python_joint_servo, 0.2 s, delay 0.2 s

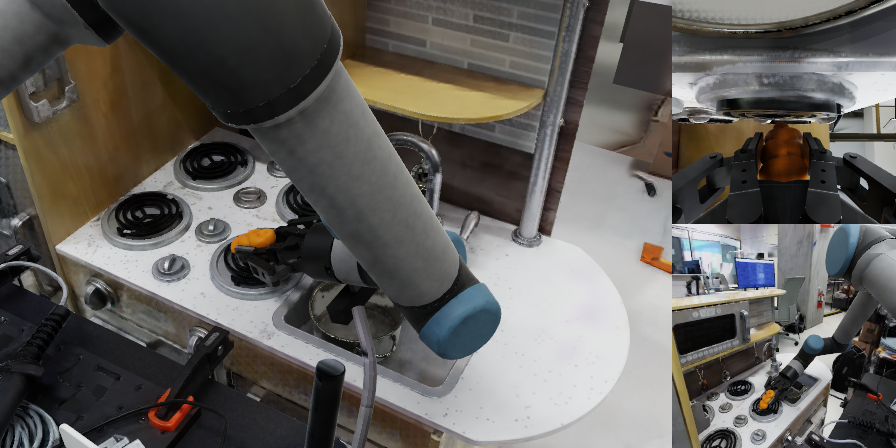R joints -211 -28 89 -96 -36 -330, 608 26 48, 1 94 -34, -100 1 0, 35. Camera 21 -460 701, 66 40 -63, 52 -85 0
arm.servo_j([-3.681, -0.491, 1.546, -1.678, -0.622, -5.762])
arm.gripper.move(0.035)

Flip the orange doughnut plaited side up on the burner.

arm.servo_j([-3.680, -0.474, 1.534, -1.679, -0.624, -5.766])
arm.gripper.move(0.000)
